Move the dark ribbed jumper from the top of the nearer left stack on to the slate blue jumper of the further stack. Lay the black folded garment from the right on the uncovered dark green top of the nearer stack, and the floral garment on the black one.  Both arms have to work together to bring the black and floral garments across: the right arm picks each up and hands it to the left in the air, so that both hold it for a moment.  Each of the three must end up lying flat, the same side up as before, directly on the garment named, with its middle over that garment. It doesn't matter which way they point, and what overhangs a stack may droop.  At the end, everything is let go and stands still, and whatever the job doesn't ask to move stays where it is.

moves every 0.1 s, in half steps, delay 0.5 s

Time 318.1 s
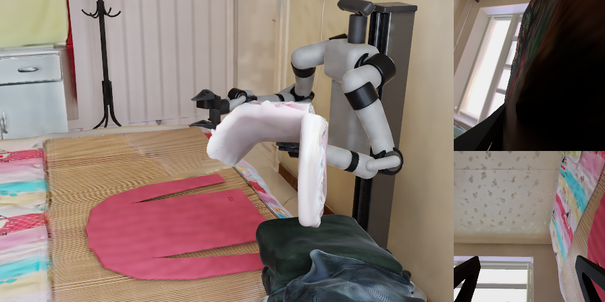C521 R470649725419498442498600500088e577656805 L538618593467454418489589455036e626668659

L561508495497484495490
L578506492497480495490
Re502508492 L550512495499486496490
Re502508492 L549522497503486499490
L560532497506484502490
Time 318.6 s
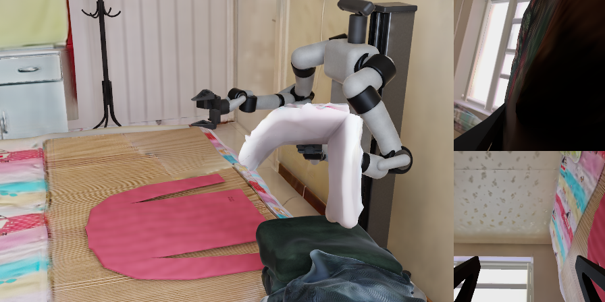C521 R470649725419498442498600500088e577656805 L552618591476454415495588454036e634669662

L558530498506486502490e532496512
L537550502513490506490e520498511
L523564506518492510490
L513558506515496507490
L499560502517494506490
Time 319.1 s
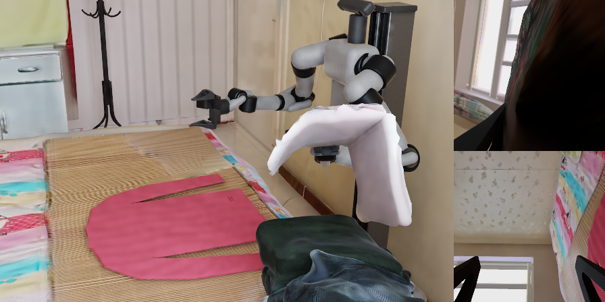C521 R470649725419498442498600500088e577657804 L565620589487453412501588453036e640668665

L485566501519494506490
L481550500517498506490
L470538494515498499490
L453536491518496497490
L450538492518498497490
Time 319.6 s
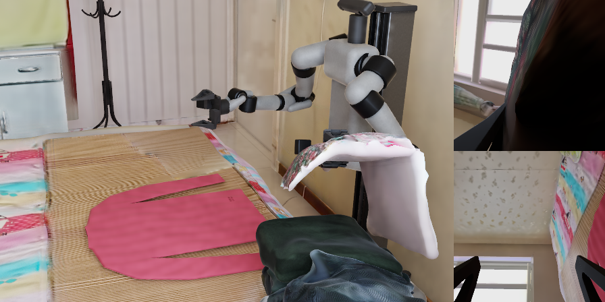C521 R470649725419498442498600500088e577657804 L573631589497463407497593464036e642669670

L451538490518498497490
L444534492516498495490
L439532493516500495490
L442536491515500494490
L440542491515500494490
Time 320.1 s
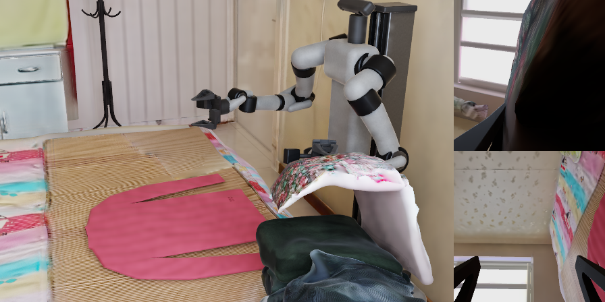C521 R470649725419498442498600500088e577657804 L566641589500476403496597476036e634672672

L447538495515502494490
L453544495512502496490
L452552493509502497490
L461546496507502498490
L469542498504502499490
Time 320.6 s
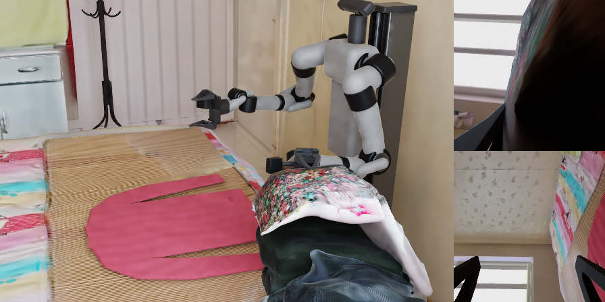C521 R470649725419498442498600500088e577657804 L555649585502490401498599490036e620673673

L472544497503500499490
L469550498506502496490e470496509
L475540500505502497490e475498513
L482536498
L482532498
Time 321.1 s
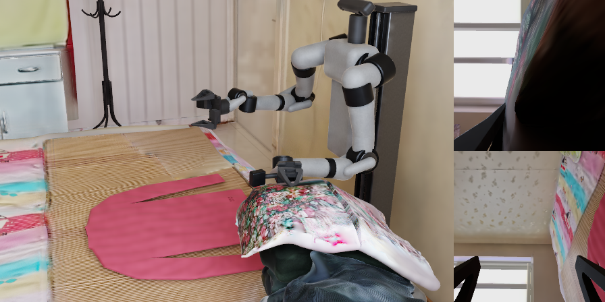C521 R470649725419498442498600500088e577657804 L543660583501500400500600500036e610671672

L485528499503502497490
L487522500505502497490
L489518501
L489520501
L489520501
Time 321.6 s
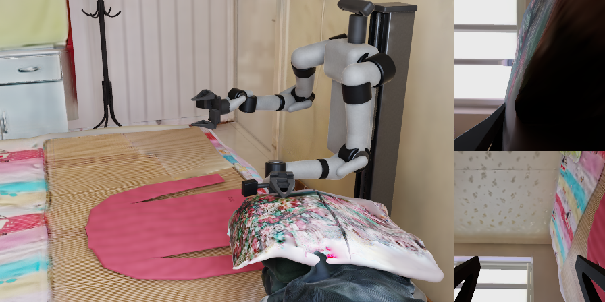C521 R470649725419498442498600500088e577657804 L538668582501501400499600501036e603670673

L489522501
L489522501503504497490
L491520501505504497490
L495520503506502496490
L495518503506502496490
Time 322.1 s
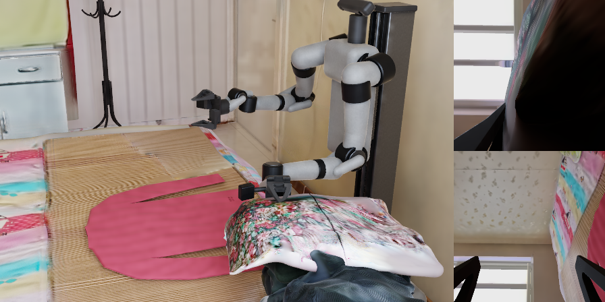C521 R470649725419498442498600500088e577657804 L536671581501502400499600502036e600669673

L497518503
L497518503
L499518504
L499516502
L499514502
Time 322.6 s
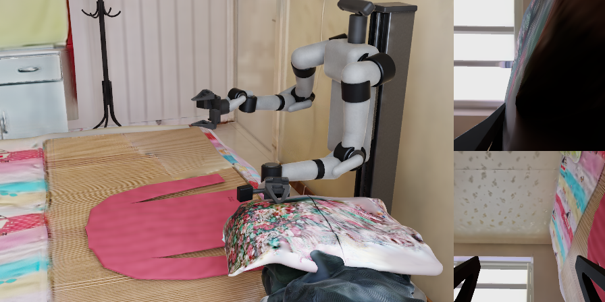C521 R470649725419498442498600500088e577657804 L535671581501501400499600501036e599669673

L499514504
L497510501
L499508502
L499508502
L499506502
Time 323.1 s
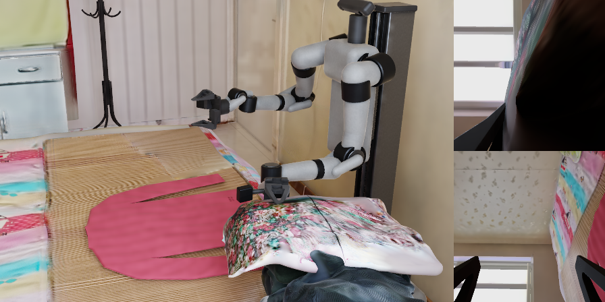C521 R470649725419498442498600500088e577657804 L534672581501502400500600502036e599669673

L500506500
L500506500
L499506502
L500504500
L502504501
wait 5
L500502500500500500508
hold
hold
hold
hold
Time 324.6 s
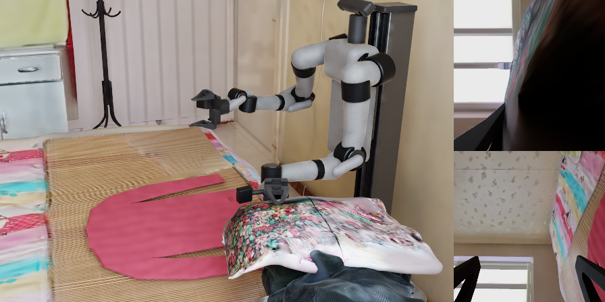C521 R470649725419498442498600500088e577657804 L534672581500503400500600503036e599669673

L502498501498500499527
L502496501498500499527
L503494499497498501518
L505496497
L505496497
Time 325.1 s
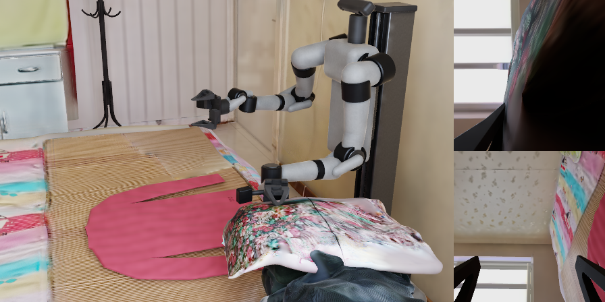C521 R470649725419498442498600500088e577657804 L534673581500503400500600503037e600669673

L506496496
L506494496
L505494497498498499518
L507494498498500499518
L505498510501502498515
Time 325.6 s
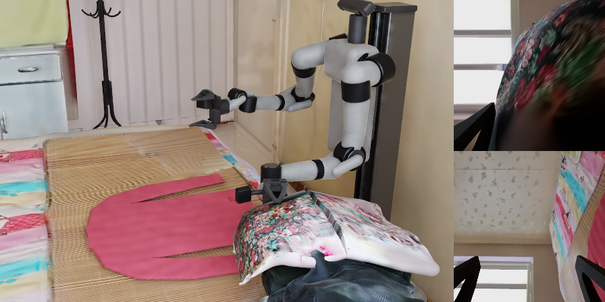C521 R470649725419498442498600500088e577657804 L533673582499503400500600503061e599669673

L505504523505506497506
L503506543505512497500
L501502555505514497500
L494480551503520499500
L487454540499524502500
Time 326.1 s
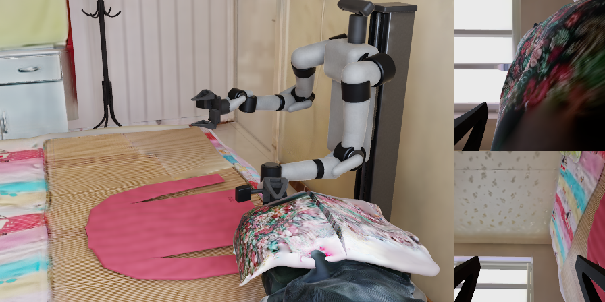C521 R470649725419498442498600500088e577657804 L533672582499503400499600503076e600669674

L473432525497530501506
L465428518498534499506
L462416513496534501507
L457412515496534501505
L451408526496528501505
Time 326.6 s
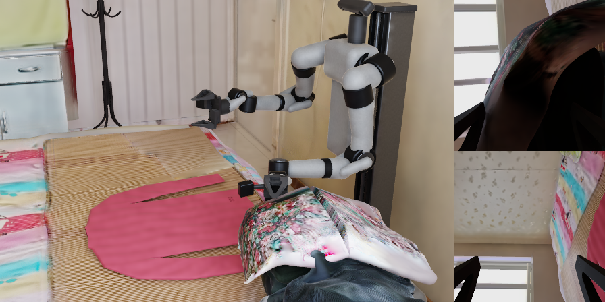C521 R470649725419498442498600500088e577657804 L532677593488514402502599513080e609672677

L453402535495522503500
L450396543492516504500
L455392540490510505500e463484465
L467418529492506506500e471484467
L483432513491502508500
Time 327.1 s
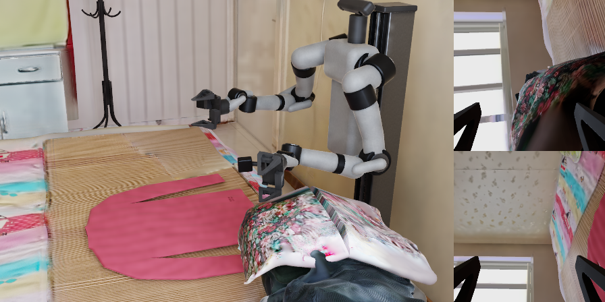C521 R470649725419498442498600500088e577657804 L522663600458518411508598517088e619672670

L498452499492498506500
L501466498494498506500
L503468497494498506500
L503468497494498506500
L503468497494498506500
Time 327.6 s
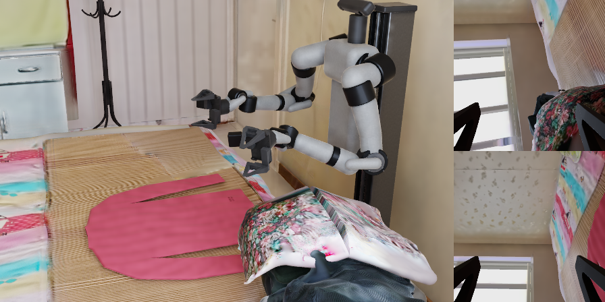C521 R470649725419498442498600500088e577657804 L512648610447519417511598516089e615669664

L504468495494498506500
L503476497494498504500
L503486497
L501494498
L501496498
hold
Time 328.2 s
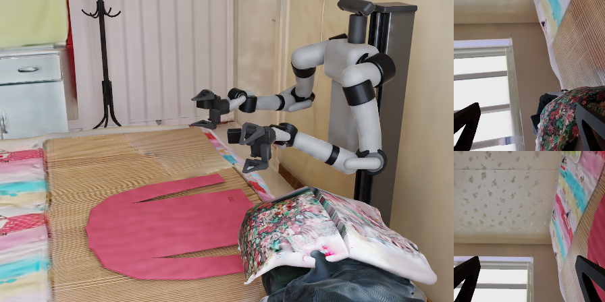C521 R470649725419498442498600500088e577657804 L511646611447519417511598515089e614669664

hold
hold
hold
hold
hold
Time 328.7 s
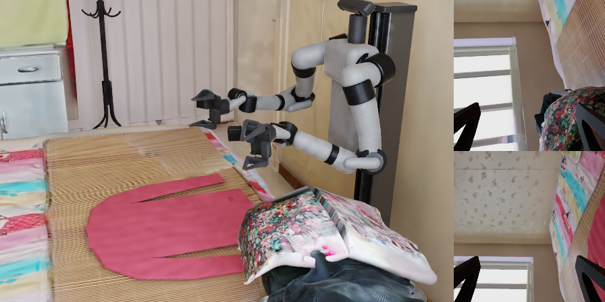C521 R470649725419498442498600500088e577657804 L511644610447516417509599514089e614669663

hold
hold
hold
hold
hold
